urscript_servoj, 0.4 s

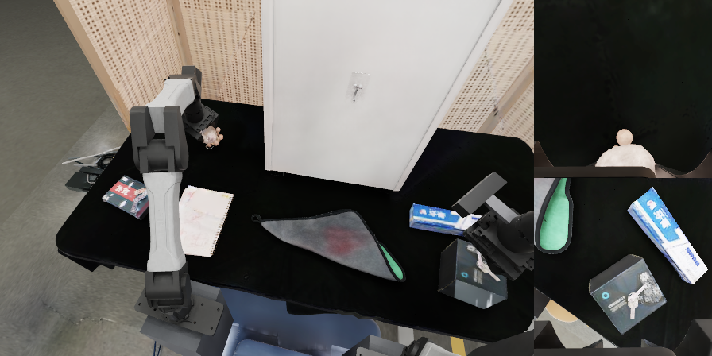R joints -24 73 71 -73 -7 -75, 216 -369 188, 29 -1 -96, 76 -61 24, 41. L joints 18 138 122 -52 -6 -53, 518 395 51, 33 21 -92, 91 -34 25, 54. Camera -114 -3 725, 59 18 -78, 28 -96 -1
servoj([-0.4120, 1.2695, 1.2433, -1.2674, -0.1135, -1.3091]) # right
rq_move(113) # right
servoj([0.3087, 2.4156, 2.1361, -0.9040, -0.0981, -0.9265]) # left
rq_move(70) # left

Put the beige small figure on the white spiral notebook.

rq_move(107) # right
servoj([0.3099, 2.0555, 1.6525, -0.7256, -0.1001, -0.9243]) # left
rq_move(193) # left
